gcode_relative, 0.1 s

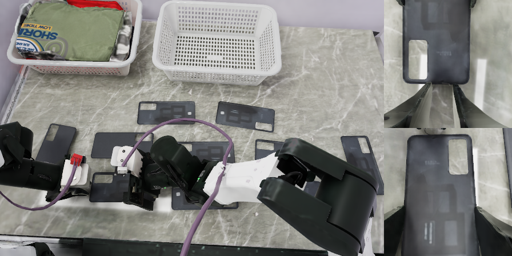R 201 163 19, 0 91 -43, 100 0 0, 76. L 192 262 31, 4 -73 -68, -100 -3 -2, 24. Camera 9 12 702, 46 0 -89, 1 -100 0

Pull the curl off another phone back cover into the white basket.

T1 G91 G1 X0.0 Y0.0 Z0.0 A0.0 B0.0 C0.0 S63.3
T2 G91 G1 X0.4 Y0.3 Z0.4 A0.0 B0.0 C0.0 S24.1
